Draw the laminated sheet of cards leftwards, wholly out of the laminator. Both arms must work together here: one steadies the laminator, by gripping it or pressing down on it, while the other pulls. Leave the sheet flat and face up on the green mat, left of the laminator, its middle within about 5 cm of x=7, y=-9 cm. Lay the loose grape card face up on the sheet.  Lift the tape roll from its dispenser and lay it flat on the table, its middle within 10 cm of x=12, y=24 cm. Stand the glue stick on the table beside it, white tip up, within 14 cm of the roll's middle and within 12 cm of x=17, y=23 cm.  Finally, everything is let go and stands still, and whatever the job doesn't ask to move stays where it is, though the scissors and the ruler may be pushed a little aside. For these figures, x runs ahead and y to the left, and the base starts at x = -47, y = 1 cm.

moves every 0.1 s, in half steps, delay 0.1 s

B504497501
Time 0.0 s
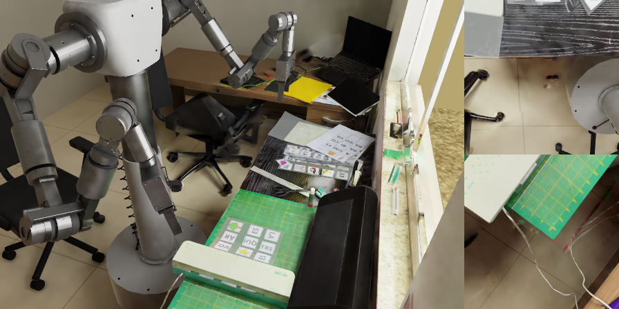C535 R461668418528596491528483406094e401655407 L555667610500600500465500406094e515646637 E500554

L503498497 B508493500
L503498497 B511490500
B514488500
B515487499
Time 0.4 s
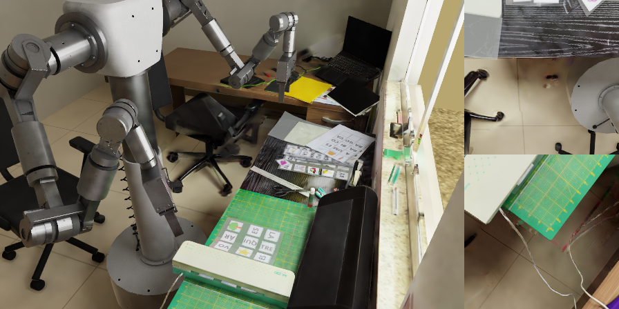C535 R462668416528596491528483406094e402655405 L556667608500600501465501406094e516646635 E500554

B515488499
B515487499
B514488500
B514487499
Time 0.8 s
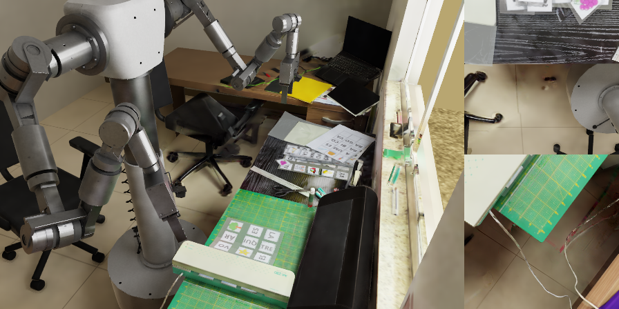C535 R465668412528596491528483406094e404655401 L558667604500600501465500406094e518646631 E500554

B514487499
B515487499
B515487499
B515487499
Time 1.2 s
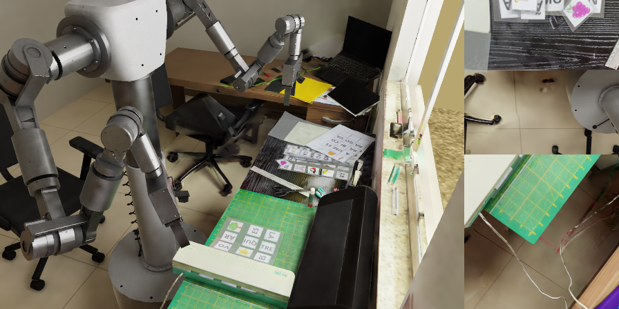C535 R467668407528596491528483406094e407655396 L561667599500600501465500406094e521646626 E500554

B515488500
B515488500
B515488499
B515487499
